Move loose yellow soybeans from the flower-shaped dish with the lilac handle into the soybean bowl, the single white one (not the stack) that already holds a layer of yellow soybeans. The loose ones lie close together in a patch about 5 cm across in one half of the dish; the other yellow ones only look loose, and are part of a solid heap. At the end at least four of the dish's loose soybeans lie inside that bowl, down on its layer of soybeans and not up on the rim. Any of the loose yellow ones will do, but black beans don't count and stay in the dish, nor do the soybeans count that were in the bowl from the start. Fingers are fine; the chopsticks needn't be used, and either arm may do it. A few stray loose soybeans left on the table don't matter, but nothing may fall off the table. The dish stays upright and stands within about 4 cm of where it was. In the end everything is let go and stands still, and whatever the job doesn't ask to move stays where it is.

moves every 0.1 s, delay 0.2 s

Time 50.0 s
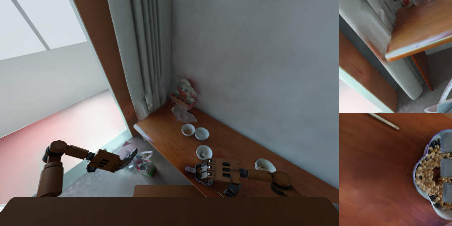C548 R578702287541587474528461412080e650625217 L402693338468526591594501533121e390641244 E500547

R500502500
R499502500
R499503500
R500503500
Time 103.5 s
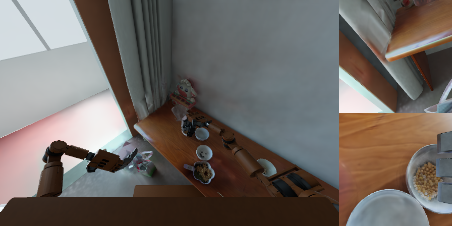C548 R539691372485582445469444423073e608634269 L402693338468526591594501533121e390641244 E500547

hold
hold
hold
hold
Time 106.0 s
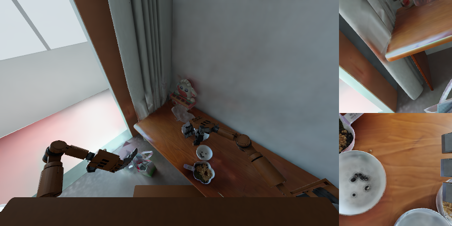C548 R544681349493581442485441421080e626636256 L402693338468526591594501533121e390641244 E500547

R504499487500497500500
R504499486500497500500
R503499489
R504499489499498500500
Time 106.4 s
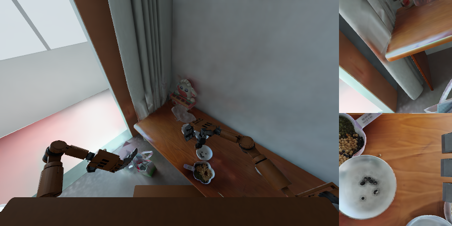C548 R546681343496581441488441420080e628635253 L402693338468526591594501533121e390641244 E500547

R504499487499497501500
R504499486499496501500
R504499486499497501500
R504499487500497500500
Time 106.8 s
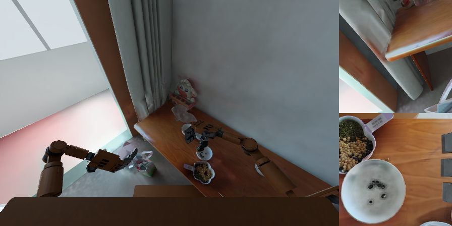C548 R548680338497580440492440421080e631635251 L402693338468526591594501533121e390641244 E500547

R504499486500497500500
R504500489499497500500
R504500489499497500500
R504499488500497501500
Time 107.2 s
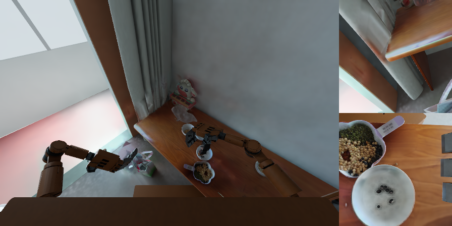C548 R549680333500579439496439421080e633635248 L402693338468526591594501533121e390641244 E500547

R505500487500497501500
R505500486499497501500
R505500486499497500500
R505500486499497500500
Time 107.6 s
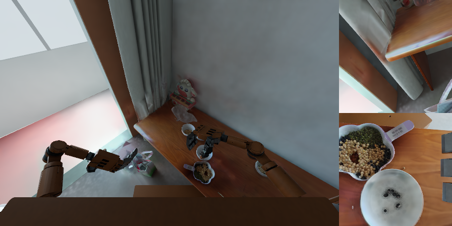C548 R551680327502579439500439421080e635634246 L402693338468526591594501533121e390641244 E500547

R504500490
R504500490500498501500
R505501488500497501500
R505501486499497500500
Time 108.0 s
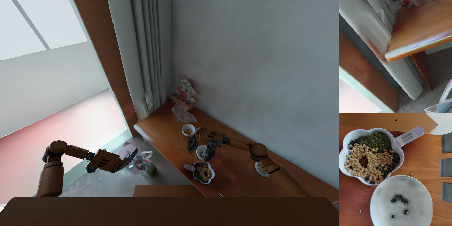C548 R553680323504579439503438421080e637634243 L402693338468526591594501533121e390641244 E500547

R505501487499497500500
R506501486499496500500
R506501486499497501500
R504500490500498501500
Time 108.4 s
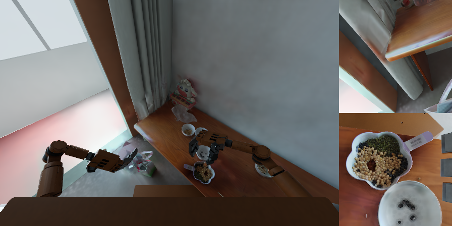C548 R555680318506578438506438422080e639633241 L402693338468526591594501533121e390641244 E500547

R504500490500497500500
R505501488499497500500
R506502487499497501500
R506502486500497501500
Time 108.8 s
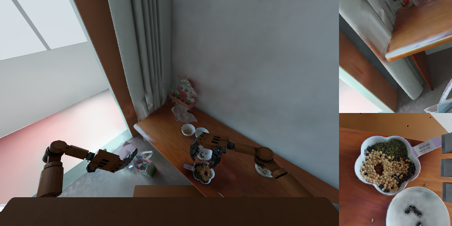C548 R557680313508578438510437423080e641632239 L402693338468526591594501533121e390641244 E500547

R506501487499497500500
R506501487499497500500
R504501490
R505502489499497501500
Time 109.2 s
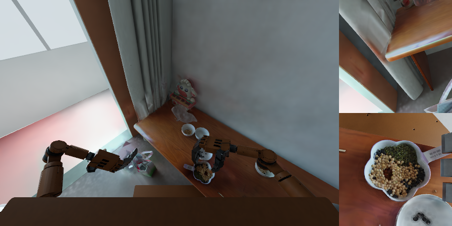C548 R560681307511577438514437424080e643631236 L402693338468526591594501533121e390641244 E500547

R506502487499497501500
R506501487500497500500
R506502487500497500500
R506502487499497500500
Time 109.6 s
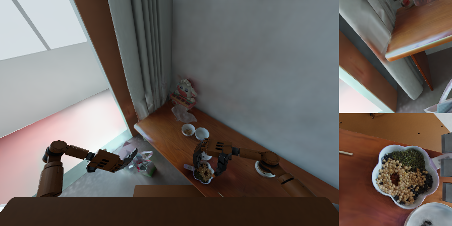C548 R562682303512577437518436425080e644631234 L402693338468526591594501533121e390641244 E500547

R506502487499497501500
R506502490500497501500
R506502489499497500500
R506503488499497500500
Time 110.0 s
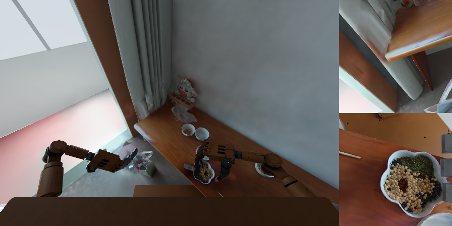C548 R564683298515577438522436426080e646630231 L402693338468526591594501533121e390641244 E500547

R506504488499497500500
R507504488499497501500
R507503488500497501500
R506503488499497500500
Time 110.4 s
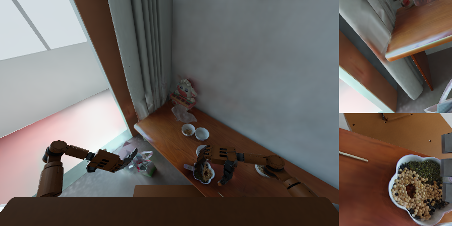C548 R567684293517576438525435428080e647629230 L402693338468526591594501533121e390641244 E500547

R504502493
R503505497
R504508498
R504508497
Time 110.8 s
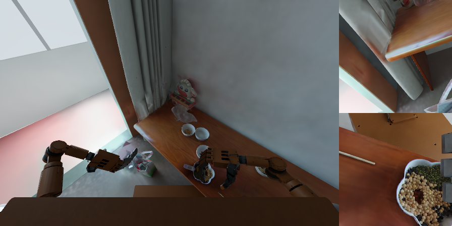C548 R569685290519576438527435429080e648628229 L402693338468526591594501533121e390641244 E500547

R503507497
R502506498
R503506499
R503505499
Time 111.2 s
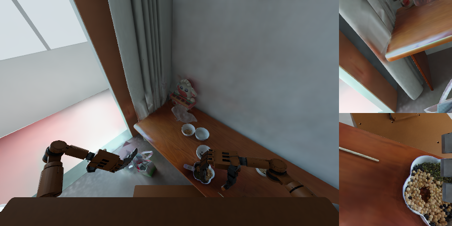C548 R571688289519576438527435429080e648628228 L402693338468526591594501533121e390641244 E500547

R502505498
R501503499
R501503499
R500504500
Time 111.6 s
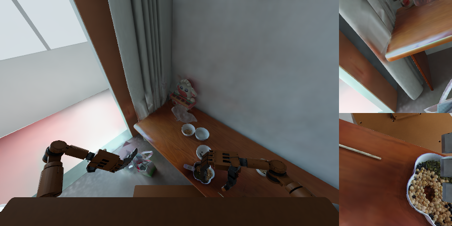C548 R572691289519576438527435429080e647629228 L402693338468526591594501533121e390641244 E500547

R500504500
R500503499
R501503500
R500503500
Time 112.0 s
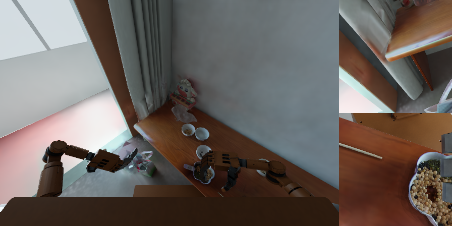C548 R573692288519576438527435429080e646629228 L402693338468526591594501533121e390641244 E500547

R500503499
R500502499
R501502500
R500503500
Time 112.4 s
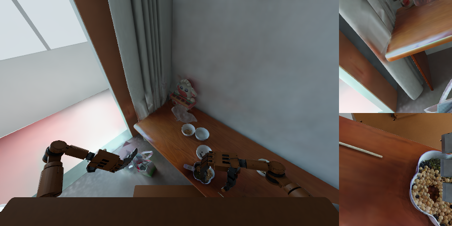C548 R573694288519576438527435429080e646629228 L402693338468526591594501533121e390641244 E500547

R500503500
R500502500
R500503500
R500503500
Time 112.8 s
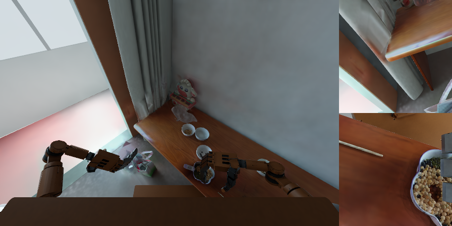C548 R573695288519576437527435429080e646630228 L402693338468526591594501533121e390641244 E500547

hold
hold
hold
hold
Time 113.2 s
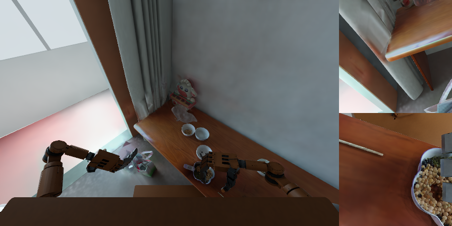C548 R573696288519576437527435429080e645630228 L402693338468526591594501533121e390641244 E500547

hold
R499501500
R497503500
R497505499
R499506499
R500505500
R500504500
R502502499
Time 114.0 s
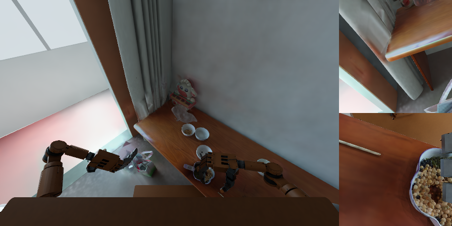C548 R572697288518576437528435429080e644630228 L402693338468526591594501533121e390641244 E500547

R503501498
R504501498
R504500498
R505500497
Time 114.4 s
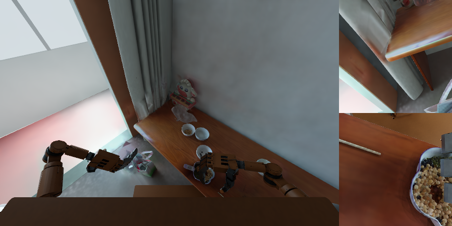C548 R572698288518576438528435429080e644630228 L402693338468526591594501533121e390641244 E500547

R505501497
R505501497
R504500497
R502500498
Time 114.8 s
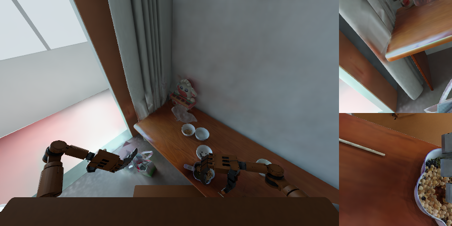C548 R574698286518576438528435429080e645630227 L402693338468526591594501533121e390641244 E500547

hold
R500496500
R501491500
R498486500
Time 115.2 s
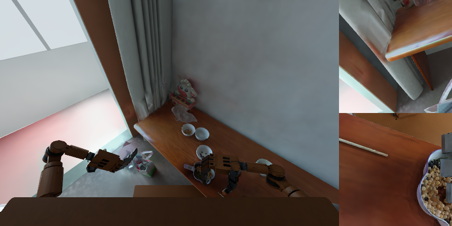C548 R575698286519576438528435429080e646629227 L402693338468526591594501533121e390641244 E500547

R496484502
R496493503506499497500
R498503504512499494500
R499506503512500493500
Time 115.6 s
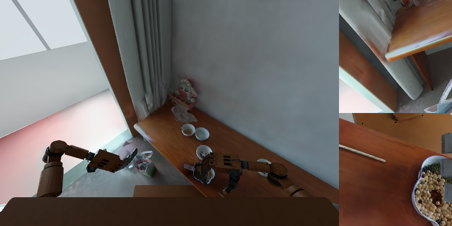C548 R573692287520578440527437427080e648628225 L402693338468526591594501533121e390641244 E500547

R499505502511500493500
R499503501507500495500
R499503501506500496500
R499504503508500495500
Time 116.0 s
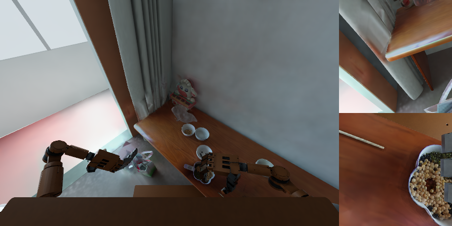C548 R573694287528584453523447418080e648627220 L402693338468526591594501533121e390641244 E500547

R499504501508500495500
R499503501507500496500
R499503501506500496500
R499503502506500496500
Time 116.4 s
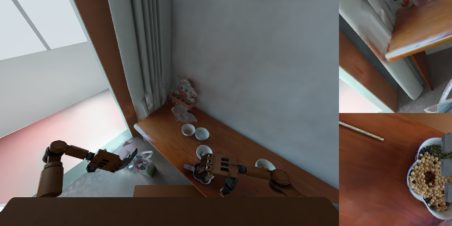C548 R572696288534586463519455413080e648626216 L402693338468526591594501533121e390641244 E500547

R499503502506499497500
R500501501503500498500
R500501499
R500503500
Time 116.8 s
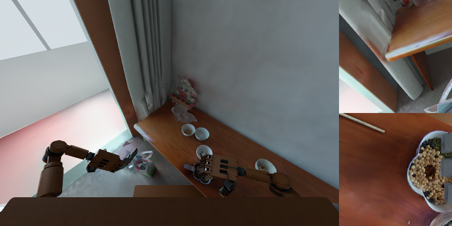C548 R572697289538587470518461410080e648625214 L402693338468526591594501533121e390641244 E500547

R500503500
R500502500
R500503500
R500503500
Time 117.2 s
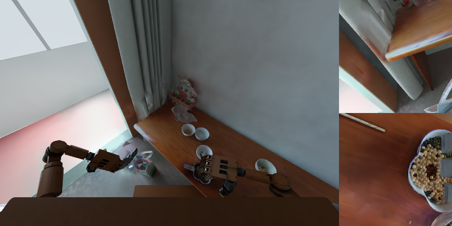C548 R573698289539587469517461410080e648625214 L402693338468526591594501533121e390641244 E500547

R500503500
R499503500
R500503500
hold
